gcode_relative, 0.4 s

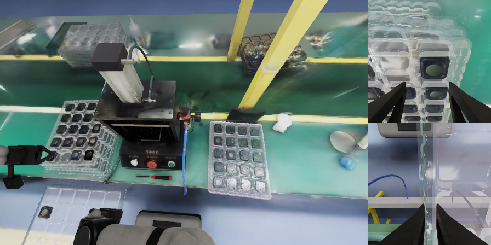R 254 91 69, -1 -1 -100, 1 100 -1, 12. L 456 426 110, 26 1 -97, -4 100 -1, 49. Camera 350 -176 671, 43 7 -90, 6 -100 -5

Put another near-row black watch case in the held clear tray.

T1 G91 G1 X0.0 Y0.0 Z0.0 A0.0 B0.0 C0.0 S0.0
T2 G91 G1 X0.6 Y0.2 Z2.0 A0.0 B0.0 C0.0 S50.1
